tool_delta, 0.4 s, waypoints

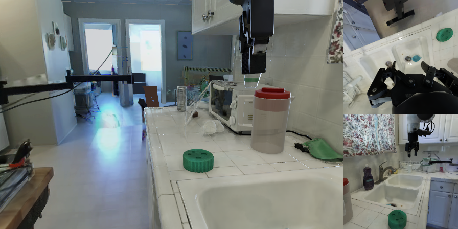R 128 32 366, 3 99 -11, 19 10 98, 87. Camera 352, 0 26 97, 100 1 0

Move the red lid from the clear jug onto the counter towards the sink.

R408662518503468508500
